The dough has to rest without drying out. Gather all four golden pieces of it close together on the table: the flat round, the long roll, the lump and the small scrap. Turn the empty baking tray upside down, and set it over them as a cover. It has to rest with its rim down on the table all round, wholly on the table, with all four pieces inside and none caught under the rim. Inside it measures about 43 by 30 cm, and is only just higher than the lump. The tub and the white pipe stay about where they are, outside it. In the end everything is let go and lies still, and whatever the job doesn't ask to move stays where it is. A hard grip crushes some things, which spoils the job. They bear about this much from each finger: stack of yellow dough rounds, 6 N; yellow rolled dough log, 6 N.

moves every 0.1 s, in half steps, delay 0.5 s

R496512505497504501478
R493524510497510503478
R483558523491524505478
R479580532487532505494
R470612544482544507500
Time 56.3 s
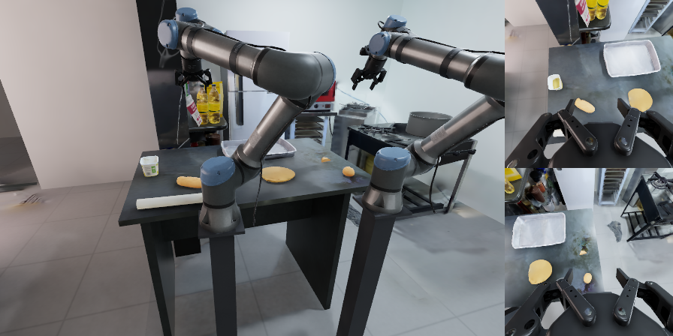C524 R635538570491588547599501517088 L441538537493589546598499518088

R467626549479550508500
R461638553478556510500
R461636553476554509500
R461634553478554510500
R462636551476554509500
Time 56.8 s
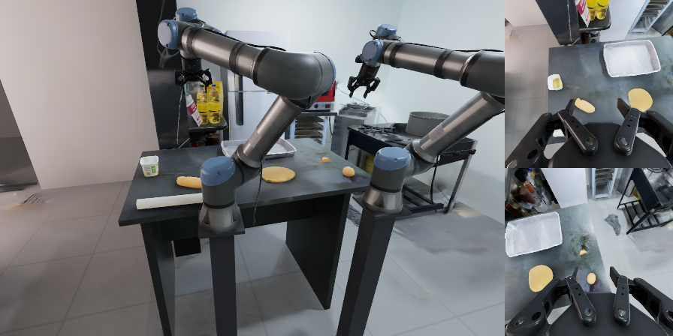C524 R632548574495590542600505501066 L441538537493589546598499518088

R464636552479554508500
R464636552476554509500
R461634555478554510500
R461634555478556510500
R464622547481550509500
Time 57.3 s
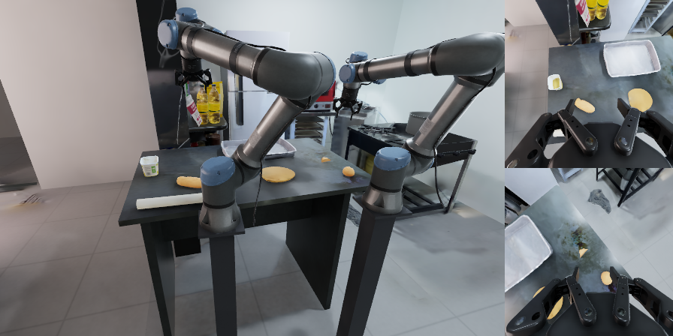C524 R624578586502596527591509460066 L441538537493589546598499518088

R470606544483544508500
R478574530489530506500
R486550522492520503500
R494520508496508500500
R498508505
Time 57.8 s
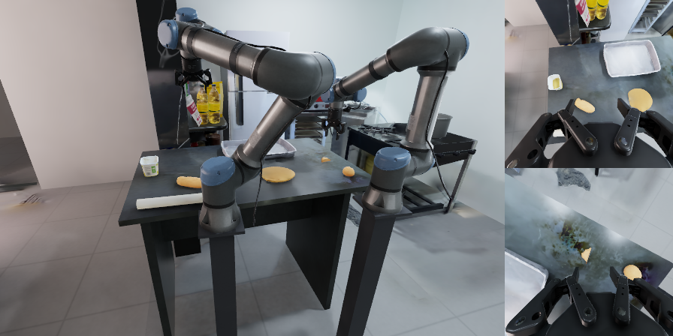C524 R615609598503600508565504424066 L441538537493589546598499518088

hold
hold
hold
hold
R503512503500510500495
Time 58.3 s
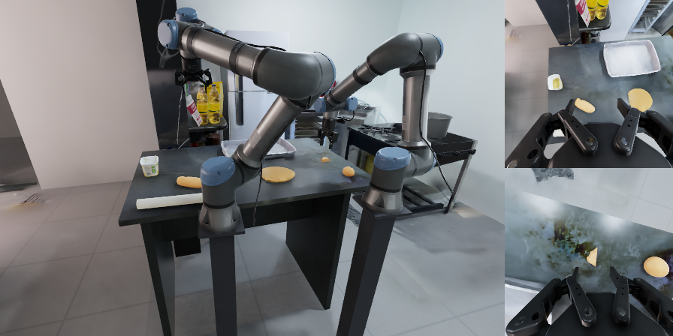C524 R611622603500600500550500413066 L441538537493589546598499518088

R504522506500518500495
R508552508502524501495
R508574508500520500500
R505580502500512500500
R502566501
R501548498
R500538500
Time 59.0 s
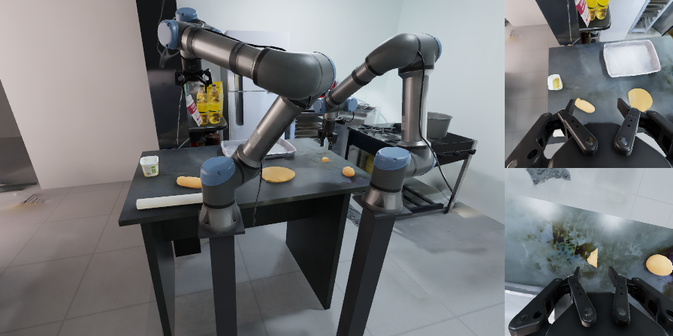C524 R612625604500600500544500410061 L441538537493589546598499518088

R501520498500500500460
R501510498500500500460
R501502498500500500460
R500500500500500500460
R500500500500500500475
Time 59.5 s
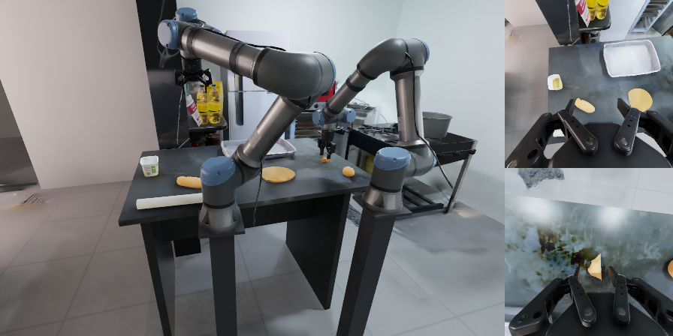C524 R612639605500600500537500407061 L441538537493589546598499518088

R500500500500500500482
R500500500500500500482
R500500500500500500482
R500492500
R500482500
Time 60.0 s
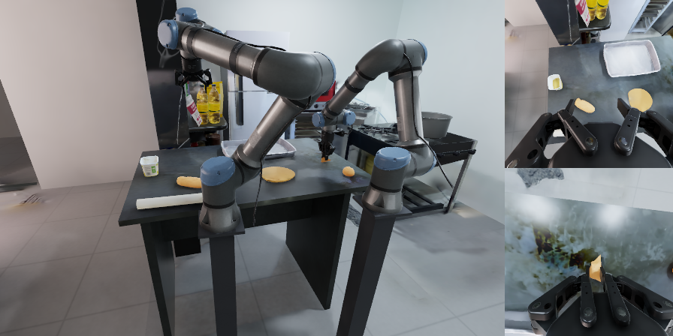C524 R612641605500600500537500407023 L441538537493589546598499518088

R496458498
R492440499
R479430493
R471434487
R471452487
R478468490
R488486497
R494492499
